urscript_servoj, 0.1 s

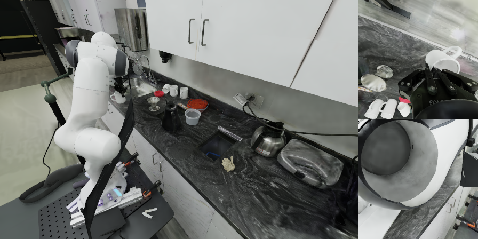R joints 31 30 34 -97 -24 124 53, 354 582 115, 8 2 -100, -34 94 -1, 8. Camera 3 -516 661, 53 60 -60, 75 -66 1
servoj([0.5347, 0.5157, 0.6003, -1.6910, -0.4275, 2.1573, 0.9304])
rq_move(231)

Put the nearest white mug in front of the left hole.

servoj([0.4486, 0.4383, 0.6119, -1.7975, -0.3906, 2.2050, 0.8664])
rq_move(255)
